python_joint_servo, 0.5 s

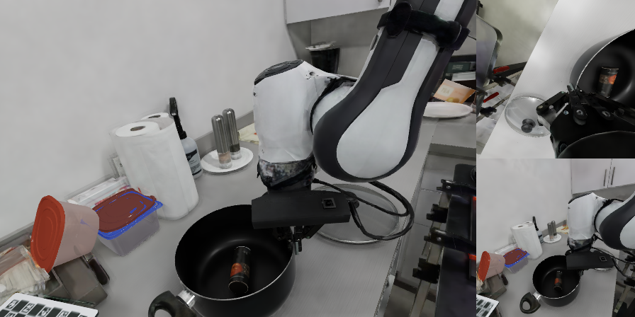R joints 46 23 -11 -136 7 156 86, 416 274 92, -3 -1 -100, 84 54 -3, 3. Camera 234 589 483, 61 -65 -45, -77 -62 -14
arm.servo_j([0.796, 0.403, -0.201, -2.369, 0.129, 2.728, 1.499])
arm.gripper.move(0.003)

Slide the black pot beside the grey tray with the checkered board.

arm.servo_j([0.795, 0.437, -0.195, -2.342, 0.133, 2.757, 1.502])
arm.gripper.move(0.000)
